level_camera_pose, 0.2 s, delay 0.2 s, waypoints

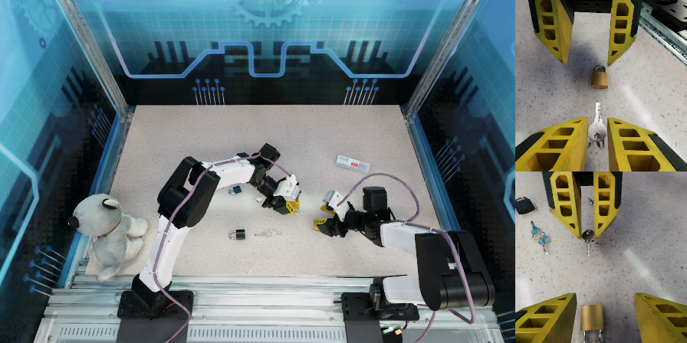R 189 882 418, -72 56 41, 50 1 87, 44. L 109 882 443, 75 54 -39, -45 -2 -89, 14. Camera 938, -1 83 55, 100 1 0
R547720354428556541550501587044 L527720361575554461455498411014

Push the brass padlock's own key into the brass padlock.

R550720349421549537543502590045 L527720361575553461455498411008
